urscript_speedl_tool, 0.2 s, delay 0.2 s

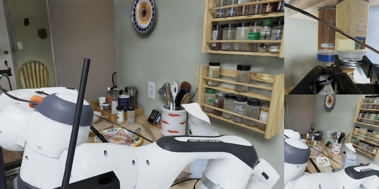R 323 442 659, 19 25 95, -98 0 20, 43. Camera 542, 0 26 96, 100 0 0

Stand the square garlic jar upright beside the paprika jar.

speedl(in_tool([0.000, 0.002, 0.001, 0.00, 0.00, 0.00]), a=5)
rq_move(247)
